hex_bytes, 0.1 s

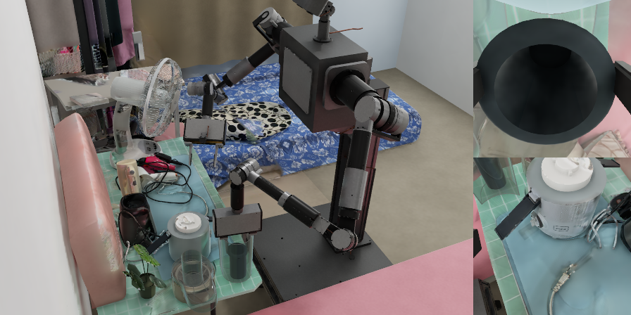R -125 1095 1569, -7 65 -76, -100 0 9, 82. L 3 1227 1264, 0 100 0, 98 0 21, 62. Camera 1353, 0 56 83, 100 0 0

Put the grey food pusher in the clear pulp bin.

8008008008008008000038008008008008008000FF
